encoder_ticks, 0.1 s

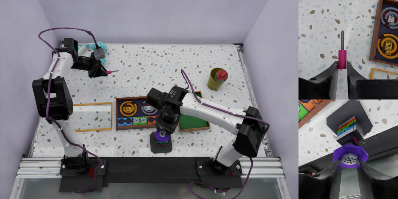R joints 58 91 77 -74 3 88, 126 -50 135, 5 -1 -100, -49 -87 -1, 29. L joints 7 114 93 -55 58 72, 429 227 145, 23 -83 -51, -96 -27 2, 14. Camera -170 24 964, 48 -1 -88, 0 -100 1
2706,3088,2919,1206,2080,3045,29,2123,3344,3109,1427,2710,2866,14

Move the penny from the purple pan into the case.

2707,3088,2926,1200,2085,3046,0,2123,3344,3109,1427,2710,2866,0
